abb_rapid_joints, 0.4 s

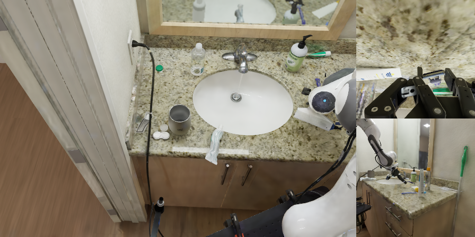R joints -37 23 -4 -121 -138 169 145, 487 -406 32, 42 -56 -71, 79 61 -1, 38. Camera -12 416 1073, 50 -20 -84, -37 -93 0
MoveAbsJ [-37.4,23.1,-4.3,-120.8,-138.0,169.2,145.5], vmax, fine, tool0;
g_MoveTo 38.2;

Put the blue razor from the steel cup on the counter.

MoveAbsJ [-37.9,23.6,-4.1,-119.9,-138.2,169.4,145.6], vmax, fine, tool0;
g_MoveTo 0.1;
